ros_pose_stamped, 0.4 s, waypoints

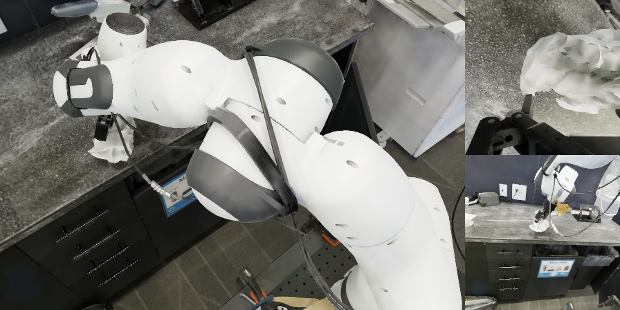R 676 202 98, 22 25 -94, -72 70 2, 88. Camera 6 334 942, 42 -32 -85, -61 -79 0
pose: {position: {x: 0.6763, y: 0.2020, z: 0.0982}, orientation: {x: -0.381, y: 0.909, z: 0.075, w: 0.154}}
gripper: {position: 0.0880}

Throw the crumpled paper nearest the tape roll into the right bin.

pose: {position: {x: 0.6275, y: 0.1931, z: 0.0921}, orientation: {x: -0.204, y: 0.963, z: 0.036, w: 0.170}}
gripper: {position: 0.0877}
